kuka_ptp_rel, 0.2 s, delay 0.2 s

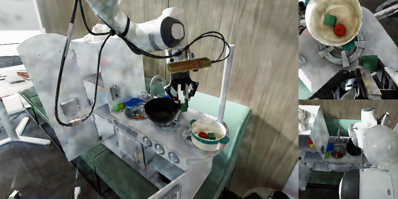R joints -30 17 -15 -105 -10 121 -47, 416 -468 578, -16 -15 -98, -12 98 -13, 26. Camera -162 -318 880, 90 -2 -43, -3 -100 0

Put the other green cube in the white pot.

PTP_REL {A1 -1.39, A2 -0.88, A3 -1.29, A4 -1.01, A5 2.36, A6 1.39, A7 3.53}
GRIP(0.2)
